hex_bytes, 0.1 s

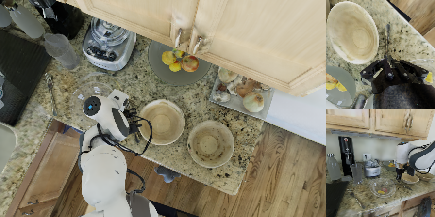R -144 1264 211, 25 97 5, -93 26 -27, 15. Camera 1317, 1 98 20, 100 -1 0

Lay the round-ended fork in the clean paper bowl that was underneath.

81F80F81E8207FC802D55
